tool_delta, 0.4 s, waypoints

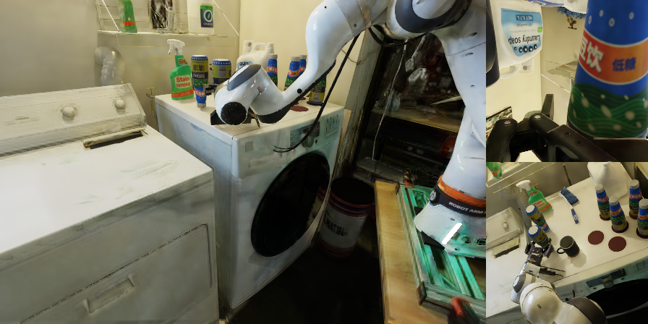R -71 187 946, -16 -1 99, -99 1 -16, 88. Camera 308, 2 49 87, 100 -4 0

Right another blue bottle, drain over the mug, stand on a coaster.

R504505505500501501460
